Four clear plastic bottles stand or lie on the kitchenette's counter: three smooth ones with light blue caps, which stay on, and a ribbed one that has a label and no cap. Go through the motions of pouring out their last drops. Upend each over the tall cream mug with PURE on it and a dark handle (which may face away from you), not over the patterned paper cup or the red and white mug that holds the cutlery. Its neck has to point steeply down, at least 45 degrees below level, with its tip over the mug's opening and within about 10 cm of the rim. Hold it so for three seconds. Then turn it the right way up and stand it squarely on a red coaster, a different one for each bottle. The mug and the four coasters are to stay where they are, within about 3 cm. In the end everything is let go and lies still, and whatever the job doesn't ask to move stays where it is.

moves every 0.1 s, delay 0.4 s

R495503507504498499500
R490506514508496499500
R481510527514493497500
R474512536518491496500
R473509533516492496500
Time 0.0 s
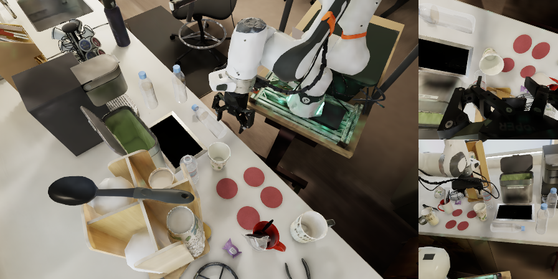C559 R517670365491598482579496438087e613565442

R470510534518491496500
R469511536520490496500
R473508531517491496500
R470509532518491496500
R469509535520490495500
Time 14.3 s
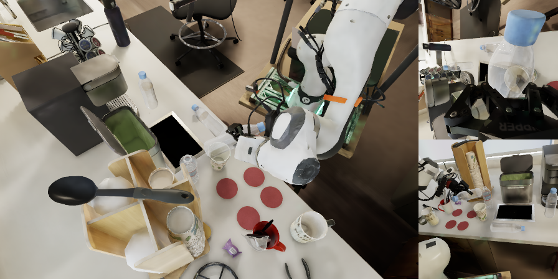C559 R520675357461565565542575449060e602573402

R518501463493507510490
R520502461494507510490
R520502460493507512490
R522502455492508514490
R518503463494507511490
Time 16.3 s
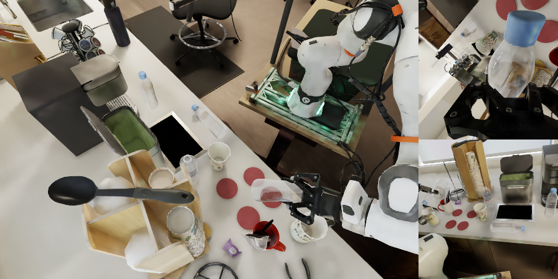C559 R552668308428550548484555418060e618585382

R510506479493503520490
R507507481493502518490
R506506483494502516490
R505505485494502515490
R506505486495502513490
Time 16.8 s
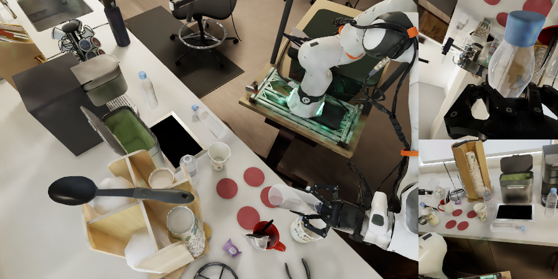C559 R559667301418534545469540414060e624591376

R506506487495502513490
R507506487495502513490
R506507488495501512490
R505508489496501511490
R503508490497501510490
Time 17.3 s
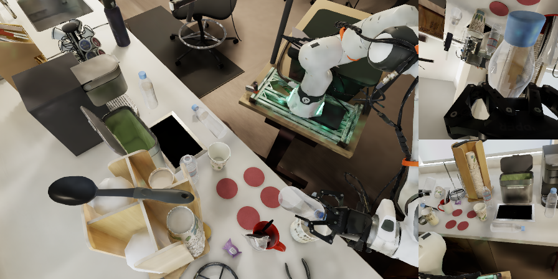C559 R561666297413522544462527412060e628597371

R502508492498502508490
R501507493499501505490
R500507494499501503490
R500507494
R500506495
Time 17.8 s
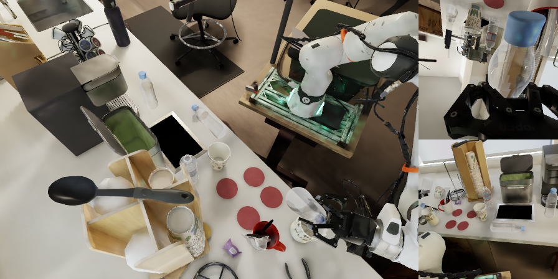C559 R563666295411514544459518411060e631601369

R501507496
R501506497
R501504498
hold
hold
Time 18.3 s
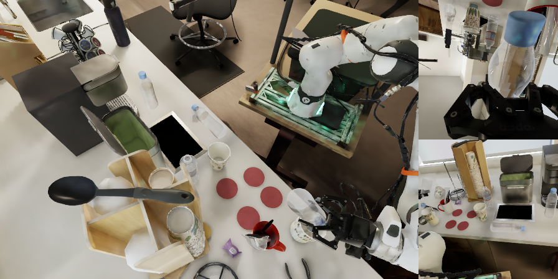C559 R563667294411512544458517411060e632603368

hold
R500499502
R500500503
R500501503
R500501503
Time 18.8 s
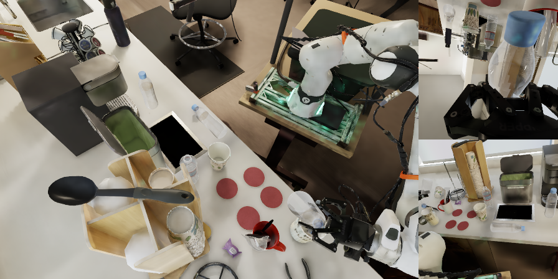C559 R563668293411511544458516411060e632606366

R500501503
R500501503
R500500502
hold
hold
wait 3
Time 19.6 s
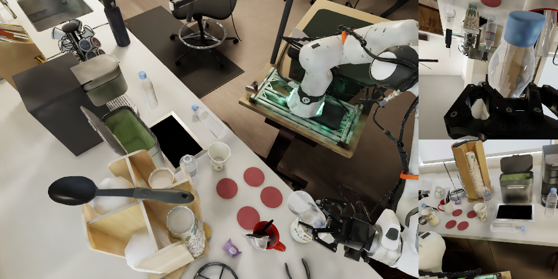C559 R563668293411511545457516411060e632605367

hold
hold
hold
hold
hold
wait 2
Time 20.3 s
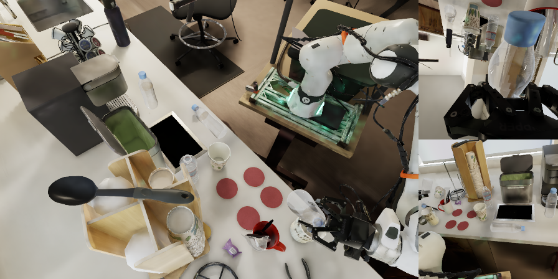C559 R563668294411512545457516411060e632605367

hold
hold
hold
hold
hold
hold
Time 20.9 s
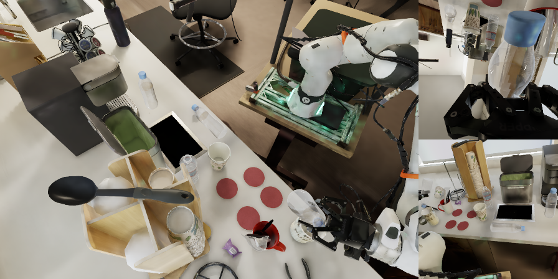C559 R563668294411512545457516411060e632605367

hold
hold
hold
hold
hold
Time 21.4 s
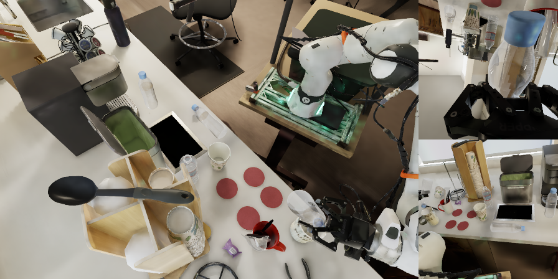C559 R563668293411512544458516411060e632605367

hold
hold
hold
hold
hold
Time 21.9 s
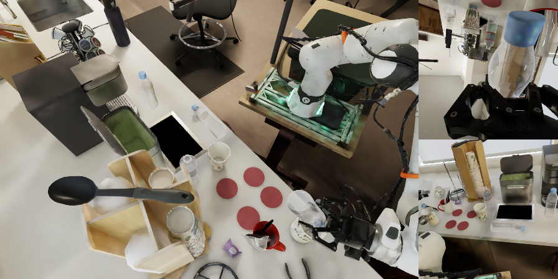C559 R563668293411512544458516411060e632605367

hold
hold
hold
hold
hold
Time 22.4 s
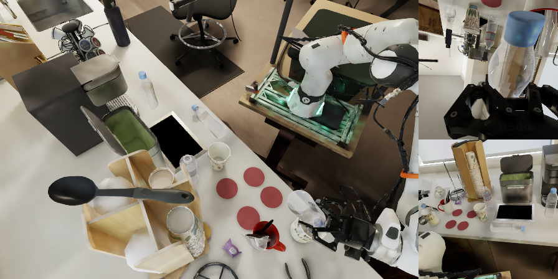C559 R563668293411512544458516411060e632605367

hold
hold
hold
hold
hold
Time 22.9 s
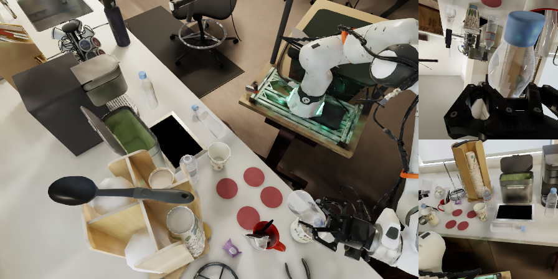C559 R563668293411512544458516411060e632605367

hold
hold
R497501501498501497490
R494501502495502494490
R490501504490504488490
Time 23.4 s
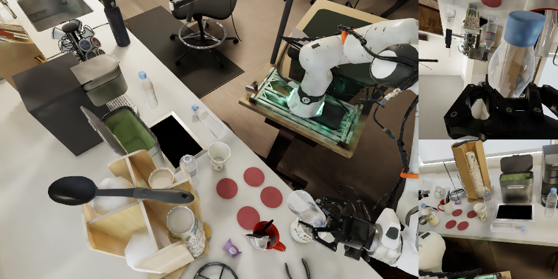C559 R563668293411512544458516411060e631604367

R488499505486505483490
R487497507483506480490
R487497508481507479490
R488498509481507479490
R489500510481507479490
R490502510481507479490
R490503510481507480490
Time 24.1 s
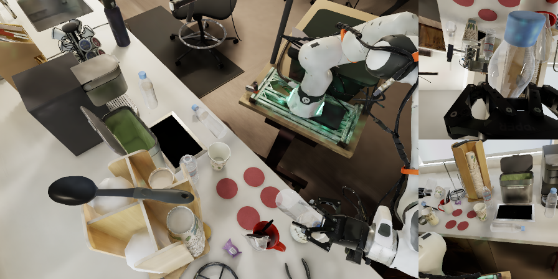C559 R558669293418535546456512411060e626598371

R491503510481507480490
R491503509482507480490
R492503509482508479490
R492503509482507479490
R492503508482507479490
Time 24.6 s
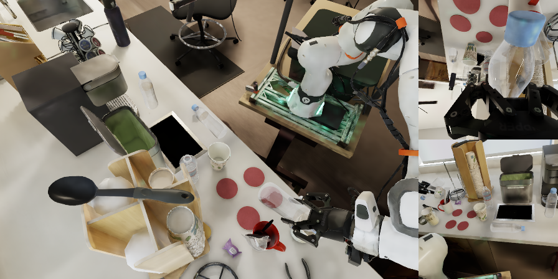C559 R551669295435564540451504413060e617588379

R492503508482507479490
R492503508481507479490
R492504508481507480490
R493504508481508480490
R493505507481508480490
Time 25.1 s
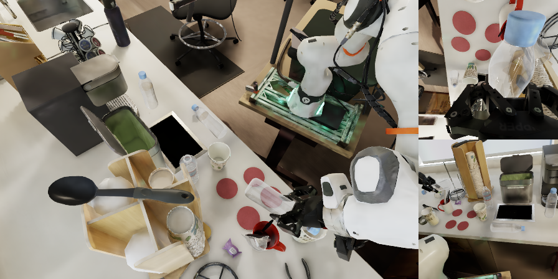C559 R546670297455584529444498417060e610581387

R493505507480508481490
R493506506480508481490
R493507507480509481490
R493507507480509482490
R493507506479510482490
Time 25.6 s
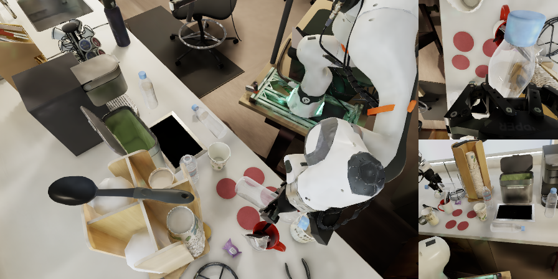C559 R540672299482598508435495424060e603575397

R494507506479510483490
R495507505479511483490
R496508505479511483490
R497508504479511484490
R497509503479512484490
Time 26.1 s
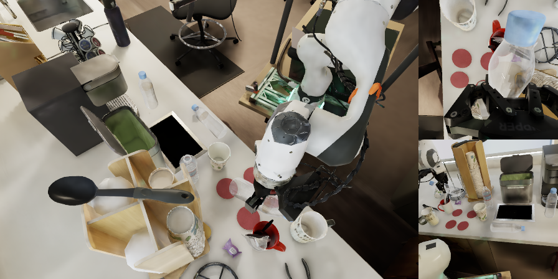C559 R535676301505599484427492432060e599573403

R498509501479512484490
R498509500479513485490
R498510498479513485490
R497512497479514486490
R497514495479514486490
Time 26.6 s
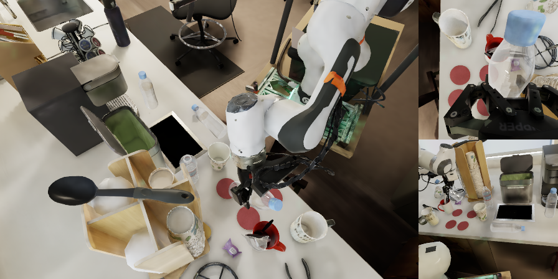C559 R534681303520590460419492442060e597573406

R498517494480514486490
R499518493481512486490
R501517491482511486490
R502517489484510488490
R502518488485509489490
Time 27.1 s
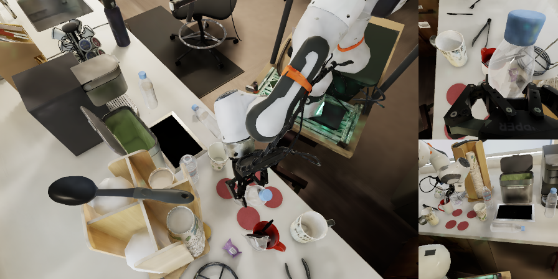C559 R534686303526569432410492458060e593574407

R505520484487507490490
R506521482489506490490
R503515485492505492490
R499515489495504494490
R495513491497503496490
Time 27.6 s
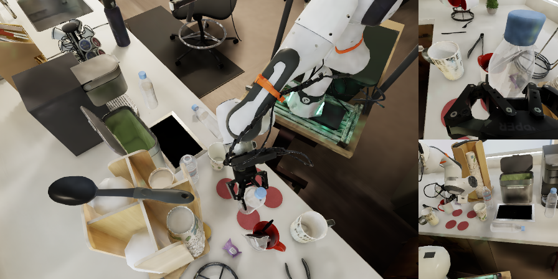C559 R536694301525552418405496468060e589577403

R493512492498502496490
R492508492498502496490
R491508492498502496490
R492508493498502497490
R492508493498502497490
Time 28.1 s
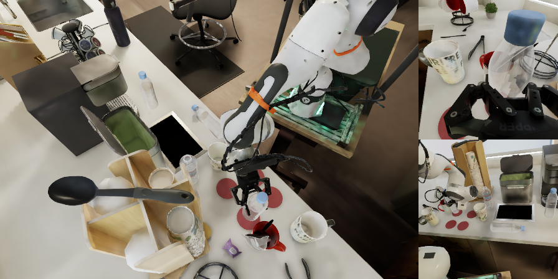C559 R539702299526548416405498469060e585580399

R493508492498502497490
R493507491498502496490
R493506490497502496490
R493505489497503496490
R493504490497503496490
